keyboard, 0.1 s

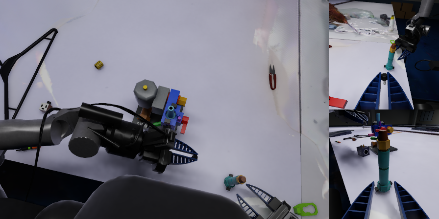R 242 723 16, -66 17 74, 75 0 67, 39. L 74 614 106, 93 33 -18, -15 -10 -98, 12. Camera 776, 0 93 37, 100 0 0

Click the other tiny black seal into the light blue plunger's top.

L> a3 r9 w10 q3 l3 x12
